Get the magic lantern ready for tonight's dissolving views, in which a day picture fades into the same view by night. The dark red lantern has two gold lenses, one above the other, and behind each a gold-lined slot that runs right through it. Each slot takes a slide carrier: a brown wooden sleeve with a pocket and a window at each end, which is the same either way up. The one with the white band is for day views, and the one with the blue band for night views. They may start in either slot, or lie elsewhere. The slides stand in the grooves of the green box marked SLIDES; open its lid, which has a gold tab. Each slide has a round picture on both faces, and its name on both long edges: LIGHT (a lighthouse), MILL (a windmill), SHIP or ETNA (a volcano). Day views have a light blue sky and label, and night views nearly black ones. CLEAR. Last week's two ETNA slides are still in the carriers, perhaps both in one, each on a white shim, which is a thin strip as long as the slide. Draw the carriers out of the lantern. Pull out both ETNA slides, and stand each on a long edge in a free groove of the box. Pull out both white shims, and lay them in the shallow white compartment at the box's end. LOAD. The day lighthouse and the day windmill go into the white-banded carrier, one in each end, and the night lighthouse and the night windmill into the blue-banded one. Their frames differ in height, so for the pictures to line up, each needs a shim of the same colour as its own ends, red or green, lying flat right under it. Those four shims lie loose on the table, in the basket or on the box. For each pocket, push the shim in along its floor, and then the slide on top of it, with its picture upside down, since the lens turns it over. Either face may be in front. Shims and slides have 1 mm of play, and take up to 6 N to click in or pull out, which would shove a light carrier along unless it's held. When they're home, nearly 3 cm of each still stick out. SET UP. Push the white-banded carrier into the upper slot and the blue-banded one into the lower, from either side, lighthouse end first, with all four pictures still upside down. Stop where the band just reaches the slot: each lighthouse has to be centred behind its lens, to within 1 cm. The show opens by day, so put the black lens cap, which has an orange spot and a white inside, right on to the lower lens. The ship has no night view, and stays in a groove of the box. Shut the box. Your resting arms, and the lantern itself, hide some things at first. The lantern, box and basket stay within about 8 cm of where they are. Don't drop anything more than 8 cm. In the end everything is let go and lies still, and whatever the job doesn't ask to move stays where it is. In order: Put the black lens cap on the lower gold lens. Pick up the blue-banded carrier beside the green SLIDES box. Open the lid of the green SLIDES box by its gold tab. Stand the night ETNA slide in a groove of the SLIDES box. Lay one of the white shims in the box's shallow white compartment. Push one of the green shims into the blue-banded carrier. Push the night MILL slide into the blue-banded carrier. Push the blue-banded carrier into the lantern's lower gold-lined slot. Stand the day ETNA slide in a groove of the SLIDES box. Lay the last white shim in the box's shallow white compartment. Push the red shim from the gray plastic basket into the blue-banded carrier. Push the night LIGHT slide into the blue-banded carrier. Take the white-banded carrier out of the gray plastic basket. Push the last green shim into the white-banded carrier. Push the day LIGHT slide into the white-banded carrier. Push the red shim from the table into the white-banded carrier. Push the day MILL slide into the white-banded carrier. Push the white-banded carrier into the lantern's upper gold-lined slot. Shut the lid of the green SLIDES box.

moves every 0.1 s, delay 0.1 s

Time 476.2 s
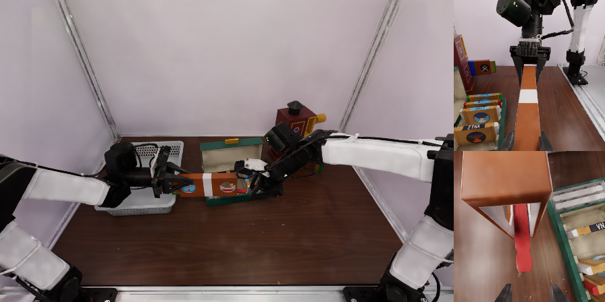C539 R521625357439579509511497599032 L477609357600506504504499400021

R511503509508521508500 L473483520501485500490
R511506509508523509500 L478495516501482500490
R510503509510526511500 L483512514499478500490
R509498512512527512500 L483525513497475500490
